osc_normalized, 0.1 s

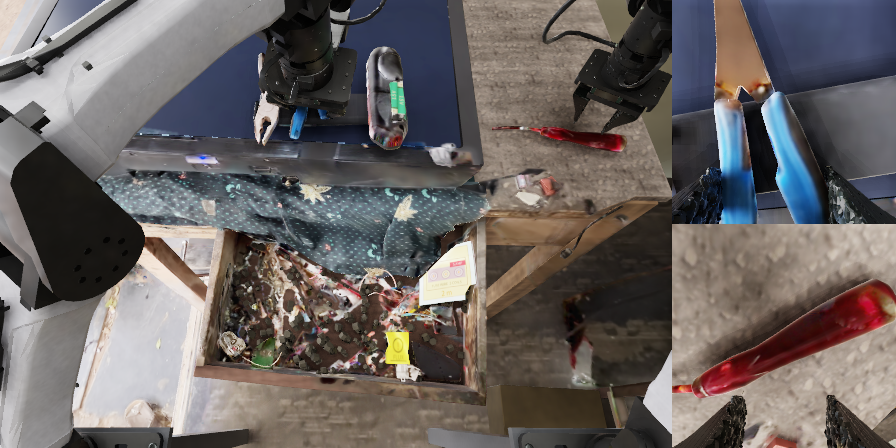R 466 -391 68, -1 -9 -100, -60 -80 8, 41. L 424 35 145, 27 -2 -96, -19 -98 -3, 49. Camera 49 5 557, 44 0 -90, 0 -100 0

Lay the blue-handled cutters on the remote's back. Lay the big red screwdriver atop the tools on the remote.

[0.006, 0.014, 0.000, -0.047, -0.062, -0.251, 0.10, 0.000, 0.000, 0.000, 0.000, 0.000, 0.000, 0.89]
